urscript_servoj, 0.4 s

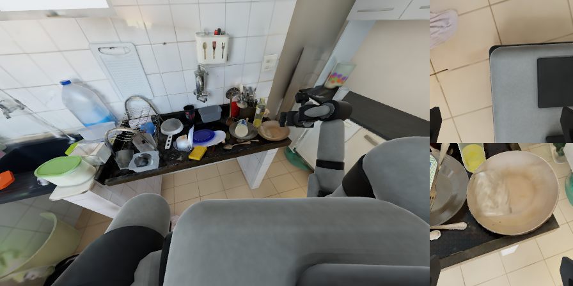R joints -3 15 20 -134 40 89 20, 552 -301 242, 72 -8 -69, -11 -99 1, 89. L joints 44 20 -2 -90 3 24 -1, 183 207 -286, 31 -2 -95, -5 -100 0, 89. Torso joints 709. Base. Camera 62 59 609, 70 2 -72, -1 -100 -4
servoj([-0.0530, 0.2572, 0.3542, -2.3352, 0.6943, 1.5545, 0.3439]) # right
rq_move(2) # right
servoj([0.7639, 0.3438, -0.0300, -1.5724, 0.0446, 0.4195, -0.0223]) # left
rq_move(2) # left
set_torso([0.709])
set_base([0.000, 0.000, 0.0000])

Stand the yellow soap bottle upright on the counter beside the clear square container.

set_base([0.017, 0.010, -0.0151])
